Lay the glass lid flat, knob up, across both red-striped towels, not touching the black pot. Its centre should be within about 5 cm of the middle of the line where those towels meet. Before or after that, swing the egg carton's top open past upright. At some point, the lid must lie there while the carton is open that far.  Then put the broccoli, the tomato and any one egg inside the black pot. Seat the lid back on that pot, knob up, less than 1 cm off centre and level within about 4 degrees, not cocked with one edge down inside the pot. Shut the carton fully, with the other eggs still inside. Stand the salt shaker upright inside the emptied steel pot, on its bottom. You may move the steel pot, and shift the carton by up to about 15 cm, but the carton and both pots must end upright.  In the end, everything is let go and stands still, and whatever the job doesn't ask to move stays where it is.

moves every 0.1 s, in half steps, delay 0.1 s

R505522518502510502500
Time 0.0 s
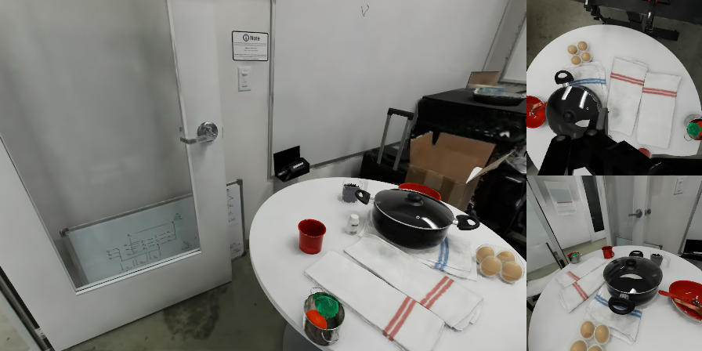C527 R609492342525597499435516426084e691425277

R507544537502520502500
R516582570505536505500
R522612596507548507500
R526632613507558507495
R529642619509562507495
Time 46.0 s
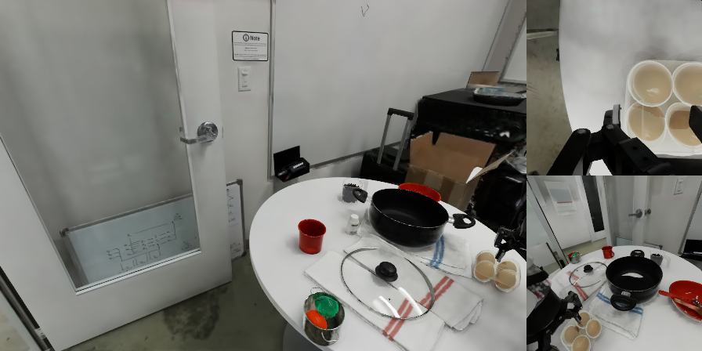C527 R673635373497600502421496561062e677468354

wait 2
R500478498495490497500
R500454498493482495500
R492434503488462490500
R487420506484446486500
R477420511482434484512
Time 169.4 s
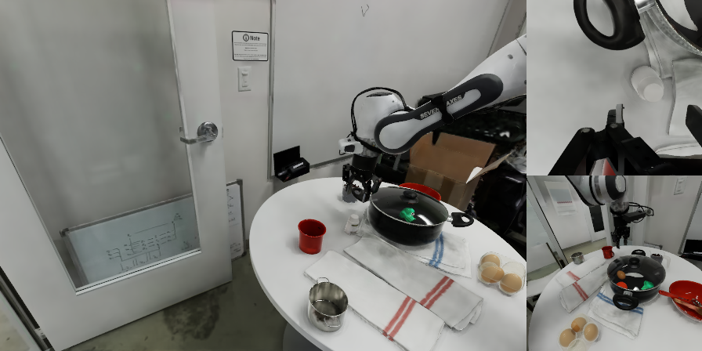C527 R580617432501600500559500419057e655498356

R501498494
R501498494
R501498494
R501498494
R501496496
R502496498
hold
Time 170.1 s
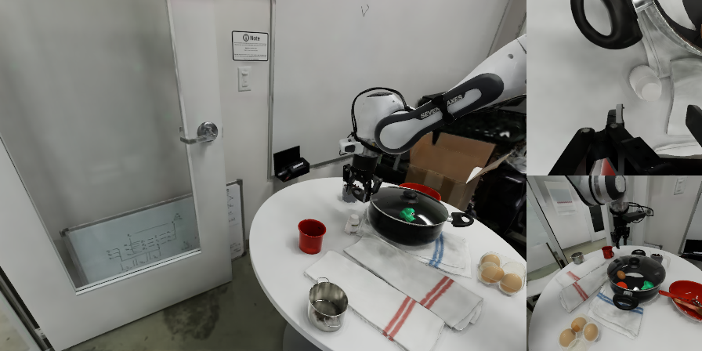C527 R580617431501600500559500419057e655497356

hold
hold
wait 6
R497524496
R497546492
R496570488
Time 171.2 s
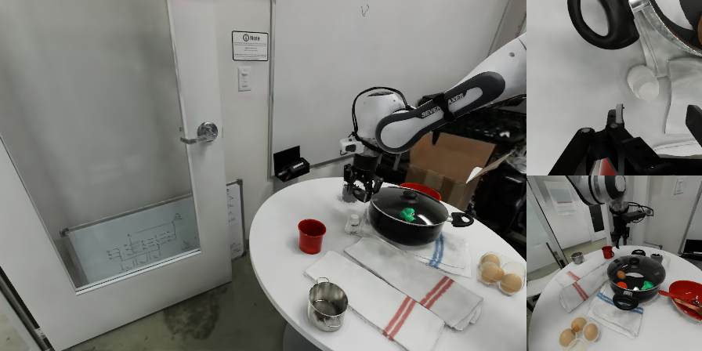C527 R581619430501600499559499419057e655498356

R494586489
R491588495
R488582502
R486568512
R484556516
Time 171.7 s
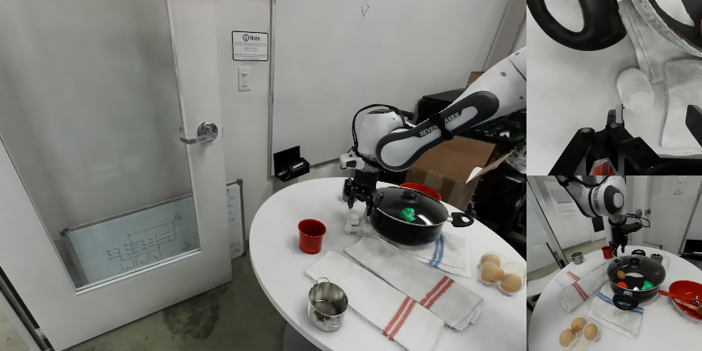C527 R581630426501600498559498419057e654504356

R484548518
R484544518
R486544518
R488546516
R490544516
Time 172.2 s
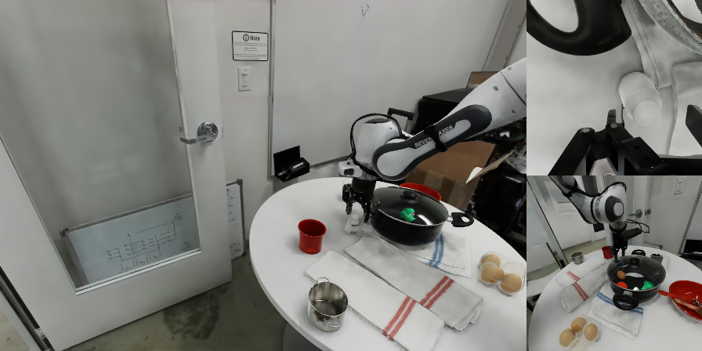C527 R581636427501600498558498419057e653510355

R490544516
R490534516
R490526514
R492520513
R492516511
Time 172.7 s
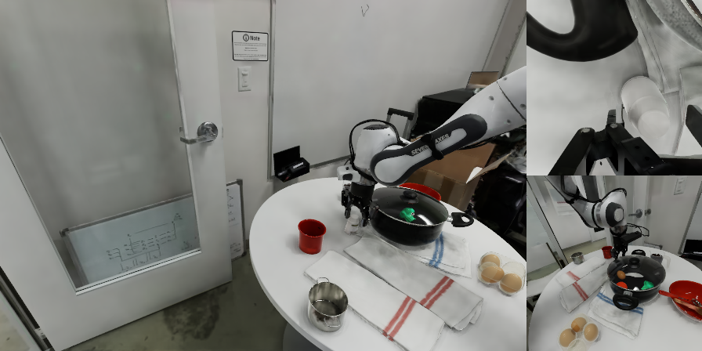C527 R580640427500600499558499419057e652515355

R493514511
R493514511
R495512511502498500460
R495508511502498500460
R497502508502500500460
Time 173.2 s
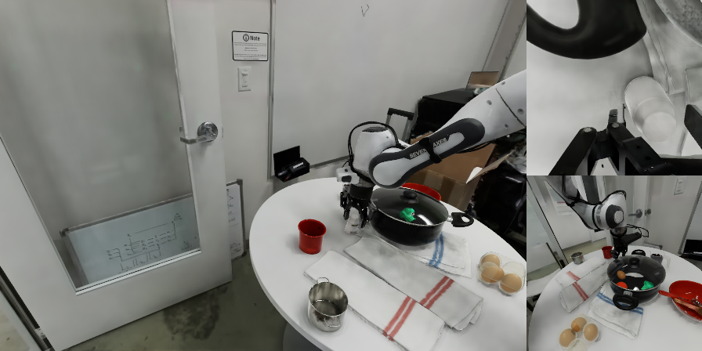C527 R579642428500600500559500419042e651517354

R501498506500500500460
R502496502500500500462
R504496499498500498463
R504496497498500498463
R504498497498500500463
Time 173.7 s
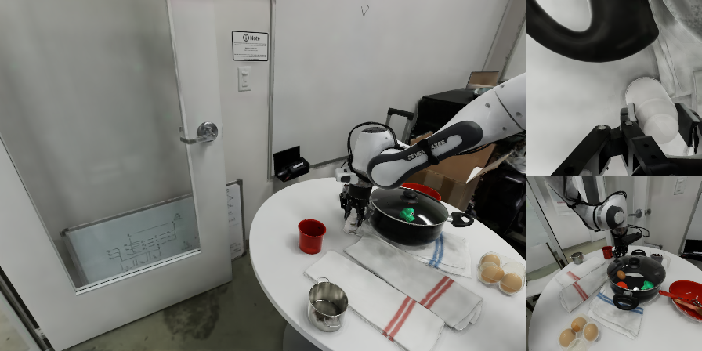C527 R579642429500600500559500419037e651518354

R501498496
R501498496
R501498496
R501498496
R501488496
R501476496
R499456496
R499438494
R499426494
R503422492
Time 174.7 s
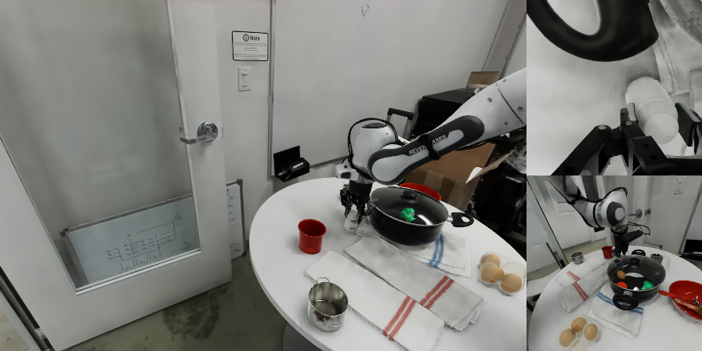C527 R579635430500600501560501420037e652514354

R506440487
R508462485
R508480483
R506490483
R504492485
